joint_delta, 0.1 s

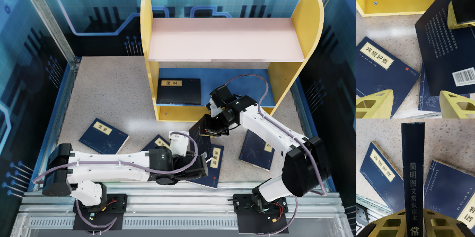R joints 30 85 64 -53 -23 33, 237 -94 130, 3 47 -88, 1 -88 -47, 8. L joints -84 88 72 -57 -36 -71, 134 -6 175, 62 -17 -77, -16 -98 9, 44. Camera -167 -3 945, 50 1 -86, 0 -100 -1

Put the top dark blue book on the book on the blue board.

R486476529451508483492 L500500500500500501499
